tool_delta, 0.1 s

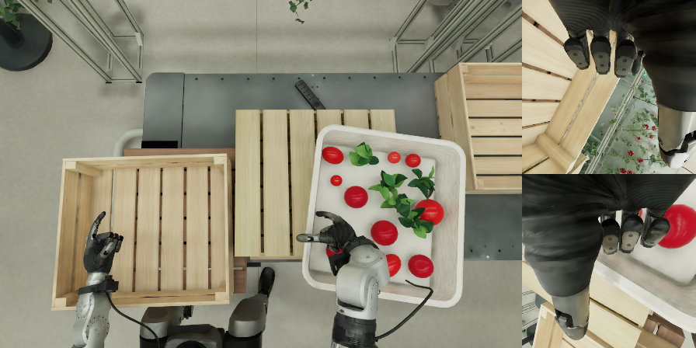R 111 630 -16, -85 51 14, 51 70 50, 80, tips 1 42 139, 0 148 140, -14 81 89, -26 80 83, -44 85 83. L -339 673 -17, 53 -38 76, -52 56 65, 81, tips -10 42 140, -11 146 138, 6 83 88, 19 85 82, 36 92 81. Camera 1027, 1 99 17, 100 -1 0

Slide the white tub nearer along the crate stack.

R507477537508493494500
